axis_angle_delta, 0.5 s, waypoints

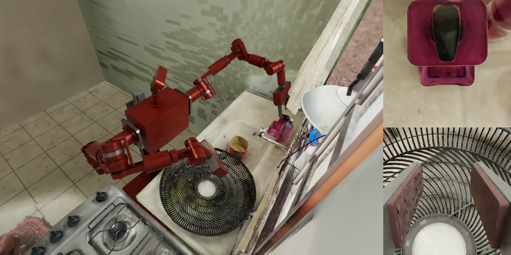R 497 17 191, 27 51 -82, 89 -46 1, 32. L 532 602 196, 38 2 -93, 4 -100 -1, 93. Base. Head 42 34. Camera 737 -487 997, -48 52 -71, 74 67 0

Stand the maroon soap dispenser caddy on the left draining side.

right position: 0.0 0.0 0.0; gripper: 3.2
left position: 1.8 -0.1 -8.3; rotation: -0.39 0.44 0.81 1.1; gripper: 9.4
base: 0.0 0.0 0.0
head: -0.1 0.0
